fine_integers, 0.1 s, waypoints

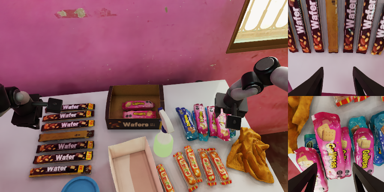R 419 -293 122, 0 0 -100, 33 94 0, 52. L 456 372 164, 9 0 -100, -100 4 -9, 43. Camera 11 62 778, 64 -8 -77, -13 -99 0
41920,-29304,12169,5311,30927,45,5159,45560,37241,16411,-21352,22133,-1008,4254

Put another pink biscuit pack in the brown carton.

41696,-29476,11969,5285,30924,28,5950,45559,37179,16450,-21397,22230,-942,4314
